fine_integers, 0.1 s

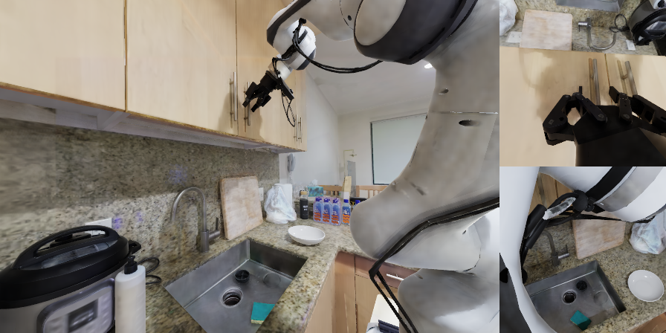R 548 -116 874, 77 15 -62, -18 98 0, 65. Camera 39 401 590, 70 -71 1, -71 -70 -2
54822,-11570,87438,-2043,22337,1056,6504

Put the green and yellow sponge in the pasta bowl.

51252,-12044,87157,-2051,22287,1030,7642
